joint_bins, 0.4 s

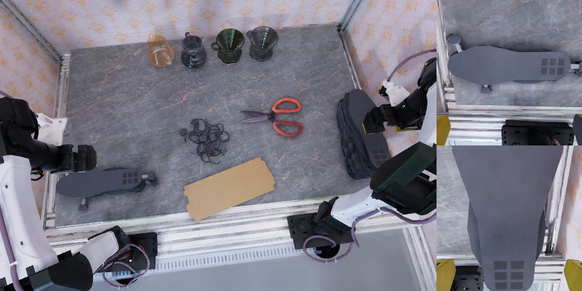R joints -38 97 91 -86 1 -36, 230 -488 182, -4 1 -100, -4 -100 -1, 80. L joints 19 75 84 -89 1 17, 215 364 245, 16 4 -99, -1 -100 -4, 92. Camera -4 3 878, 33 -2 -94, -11 -99 -2

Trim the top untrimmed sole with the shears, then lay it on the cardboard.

128 128 129 128 128 128 223 128 128 128 128 128 128 254
